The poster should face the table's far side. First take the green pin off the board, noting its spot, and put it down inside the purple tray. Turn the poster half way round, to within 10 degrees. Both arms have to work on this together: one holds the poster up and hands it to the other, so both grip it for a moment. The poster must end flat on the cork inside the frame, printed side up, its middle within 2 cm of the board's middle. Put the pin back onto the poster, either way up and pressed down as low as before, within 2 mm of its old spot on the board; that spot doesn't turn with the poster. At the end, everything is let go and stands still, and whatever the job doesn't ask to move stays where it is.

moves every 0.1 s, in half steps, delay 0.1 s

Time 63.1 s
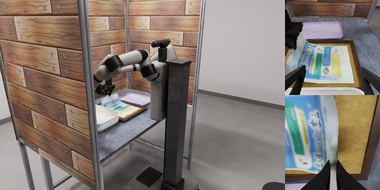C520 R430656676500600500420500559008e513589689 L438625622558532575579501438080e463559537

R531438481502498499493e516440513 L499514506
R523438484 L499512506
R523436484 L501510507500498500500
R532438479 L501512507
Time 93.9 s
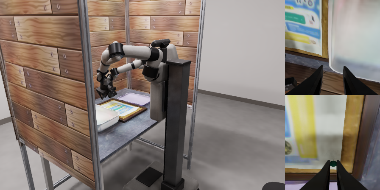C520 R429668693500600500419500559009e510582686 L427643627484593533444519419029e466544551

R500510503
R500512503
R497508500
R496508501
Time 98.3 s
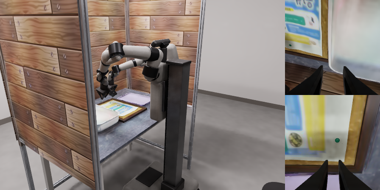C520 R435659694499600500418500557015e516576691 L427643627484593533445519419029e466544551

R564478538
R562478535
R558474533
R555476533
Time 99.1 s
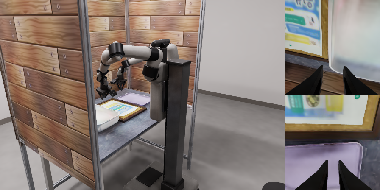C520 R453653704501600500419500559015e533567699 L427643627484593533444519419029e466544551

R524490514
R519492508
R515494506
R514496504
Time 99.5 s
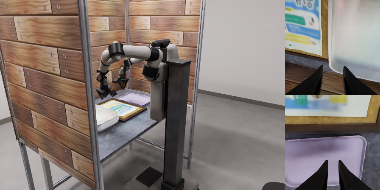C520 R457651706500600500419500559015e537565700 L427643627484593533444519419029e466544551

R514496504
R512496503
R511494504
R511496504
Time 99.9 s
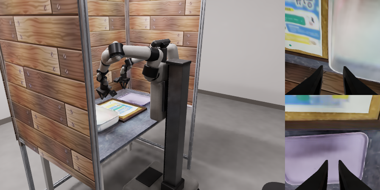C520 R459650707500600500419500559015e539564700 L427643627484593533444519419029e466544551

R508498501
R504498499
hold
hold
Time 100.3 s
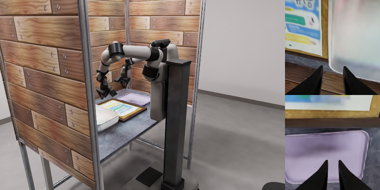C520 R460650707500600500419500559015e540563700 L427643627484593533444519419029e466544551

hold
hold
hold
hold
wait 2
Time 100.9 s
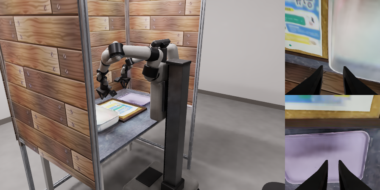C520 R460650707501600500419500559015e540563700 L427643627484593533444519419029e466544551

hold
hold
hold
hold
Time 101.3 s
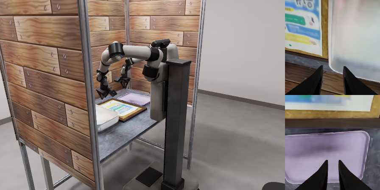C520 R460650707501600500419500559015e540563700 L427643627484593533444519419029e466544551

hold
hold
hold
hold
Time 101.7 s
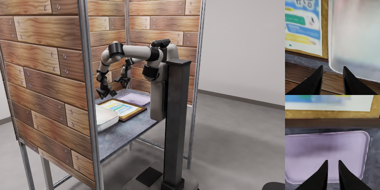C520 R460650707501600500419500559015e540563700 L427643627484593533444519419029e466544551

done
